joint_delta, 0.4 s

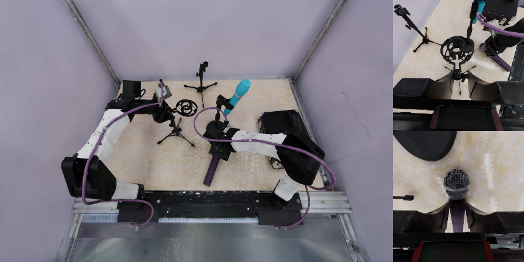R joints 51 98 58 -36 17 73, 218 -55 27, 34 0 -94, -37 -92 -13, 41. L joints -6 82 71 -38 50 41, 337 156 227, 33 -80 -50, -92 -38 1, 37. Camera -109 18 862, 49 4 -87, 1 -100 -4

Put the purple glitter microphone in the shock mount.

R509482519467520512459 L500500500500500500478
